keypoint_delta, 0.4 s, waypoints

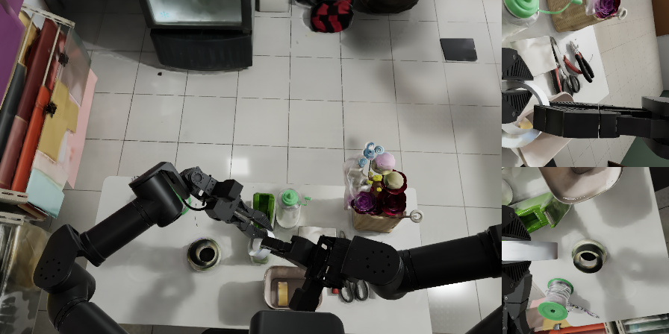R 31 1022 243, -52 79 33, -74 -61 30, 24. L 22 1042 288, 74 60 -31, -42 4 -91, 12. Camera 1262, -1 91 41, 100 2 0

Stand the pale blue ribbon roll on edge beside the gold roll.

R499501499490492505511509496 L498498501493501484508499518
